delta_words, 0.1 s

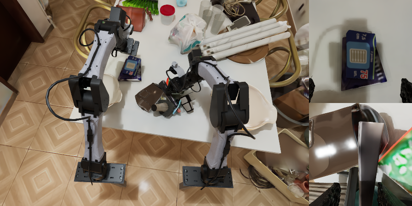R 87 764 466, -63 78 0, 67 53 52, 40. L -127 664 629, 10 88 46, 97 1 -24, 93. Camera 858, 1 89 46, 100 -1 0

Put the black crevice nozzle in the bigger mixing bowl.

R left 1 down 16 tipright 1 close 1 L right 1 up 6 near 5 tipnear 1 open 1
